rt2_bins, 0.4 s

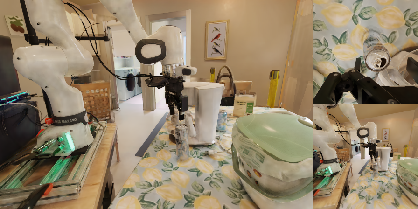R 429 -31 201, 7 0 -100, -28 96 -2, 73. Camera 276 -625 426, 11 96 -27, 99 -13 -5

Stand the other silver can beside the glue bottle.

0 128 128 128 128 127 129 41
